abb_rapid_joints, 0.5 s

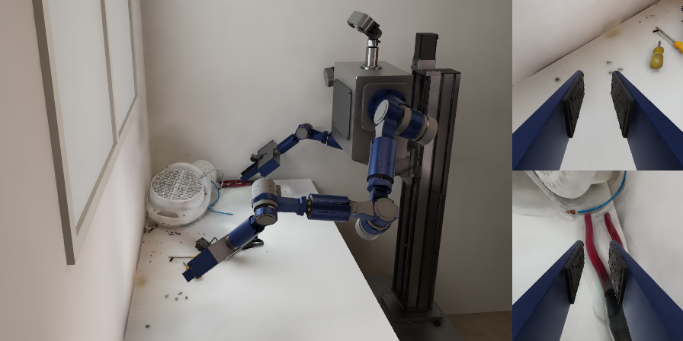R joints 80 -110 -73 -116 -10 51 -23, 385 -366 50, 73 -23 -65, -13 -97 20, 25. L joints -114 -44 101 -78 -79 64 46, 590 526 131, 55 -46 -70, -63 -78 0, 26. Camera 557 1775 858, -10 -93 -34, -99 10 0
T_ROB_R: MoveAbsJ [80.5,-109.9,-72.9,-116.5,-9.7,51.3,-23.4], vmax, fine, tool0;
T_ROB_R: g_MoveTo 24.5;
T_ROB_L: MoveAbsJ [-113.8,-43.7,100.6,-77.7,-79.0,63.7,46.4], vmax, fine, tool0;
T_ROB_L: g_MoveTo 26.3;

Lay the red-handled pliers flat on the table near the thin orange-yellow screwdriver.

T_ROB_R: MoveAbsJ [82.2,-110.5,-72.5,-114.8,-10.9,50.6,-22.5], vmax, fine, tool0;
T_ROB_R: g_MoveTo 22.2;
T_ROB_L: MoveAbsJ [-113.7,-43.7,100.7,-77.9,-78.9,63.7,46.3], vmax, fine, tool0;
T_ROB_L: g_MoveTo 25.8;
